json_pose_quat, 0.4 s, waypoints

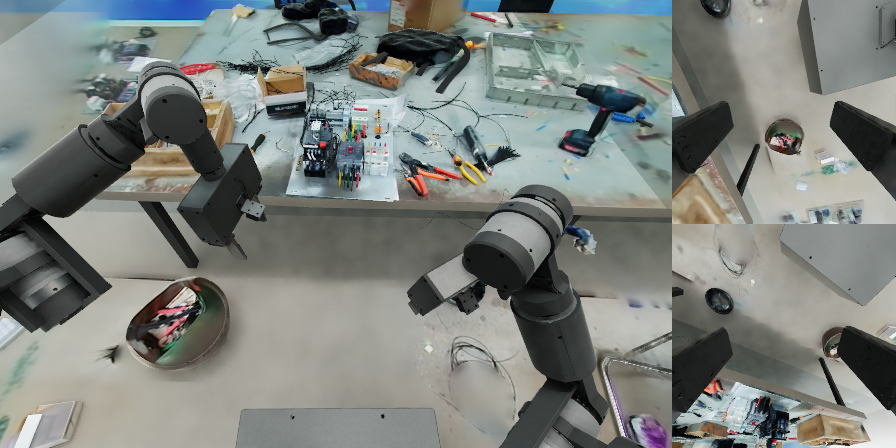R 407 -181 166, 15 9 -98, -50 86 0, 86. L 515 171 210, -4 -14 -99, -97 26 0, 86. Base. Head 0 52. Camera 151 2 718, 61 0 -79, 0 -100 0
{"right": {"position": [0.407, -0.181, 0.166], "rotation": [0.085, -0.259, 0.962, 0.023], "gripper": 0.086}, "left": {"position": [0.515, 0.171, 0.210], "rotation": [0.056, 0.607, -0.792, 0.043], "gripper": 0.086}, "base": [0.000, 0.000, 0.000], "head": [0.000, 0.905]}

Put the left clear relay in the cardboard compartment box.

{"right": {"position": [0.408, -0.181, 0.166], "rotation": [0.087, -0.260, 0.961, 0.021]}, "left": {"rotation": [0.057, 0.604, -0.793, 0.046]}, "base": [0.019, -0.006, 0.005], "head": [0.000, 0.903]}
